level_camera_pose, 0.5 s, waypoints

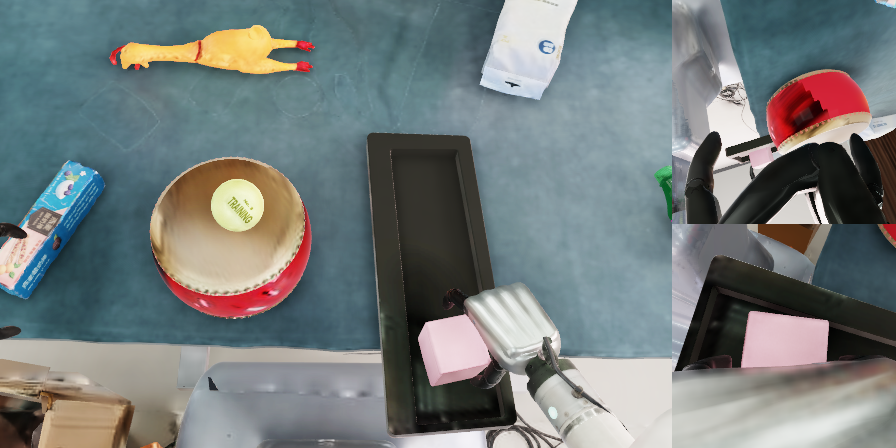R 167 790 227, -51 86 -4, -30 -13 94, 91, tips -22 72 137, -30 151 142, -31 76 88, -43 82 70, -59 83 58. L -386 707 275, 69 69 22, 0 -30 95, 104, tips 31 65 137, 45 159 140, 41 79 87, 54 83 72, 65 79 56. Camera 863, 0 89 45, 100 0 0
R542698307449586496470487594091t500500500i500500500m500500500r500500500l500500500 L404677319569569522500470595104t500500500i500500500m500500500r500500500l500500500

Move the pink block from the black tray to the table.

R541700307449586496470487594073t501506497i499494501
